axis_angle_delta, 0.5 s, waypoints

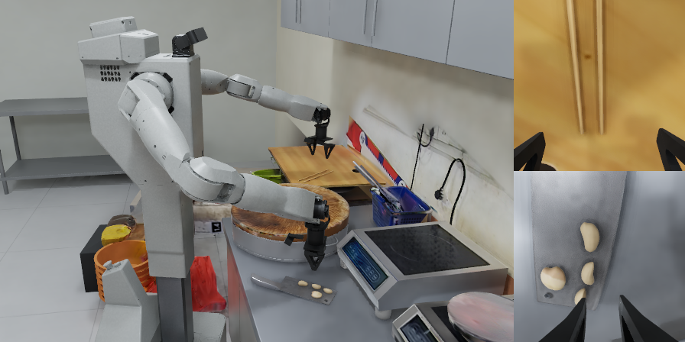R 596 -281 85, 0 -1 -100, 15 99 -1, 27. L 617 593 201, 0 -3 -100, -76 65 -2, 89. Camera 563 -1684 935, -11 93 -34, 99 12 0

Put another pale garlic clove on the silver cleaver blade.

right position: -9.2 14.7 8.6; rotation: 0.03 -0.01 1.00 16.2; gripper: 2.8
left rotation: 0.75 0.23 -0.62 0.1; gripper: 9.0
